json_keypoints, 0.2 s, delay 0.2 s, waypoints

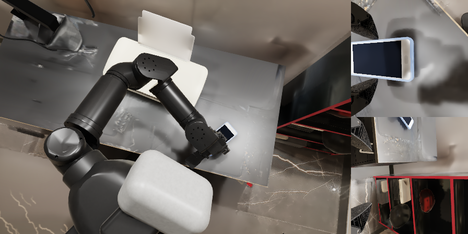R 273 -443 208, 75 31 -59, 39 -92 2, 92. L 375 -34 29, 31 -4 -95, 13 99 0, 75. Camera 149 13 1102, 15 15 -98, 70 -72 0
{"right": {"points": [183.3, -480.2, 278.9, 251.0, -391.6, 207.2, 295.0, -495.0, 209.2]}, "left": {"points": [337.9, -29.4, 142.8, 380.5, 12.9, 28.7, 368.6, -81.0, 28.7]}}

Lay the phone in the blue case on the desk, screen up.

{"left": {"points": [338.2, -31.5, 132.8, 379.2, 4.7, 18.9, 370.2, -74.3, 18.3]}}
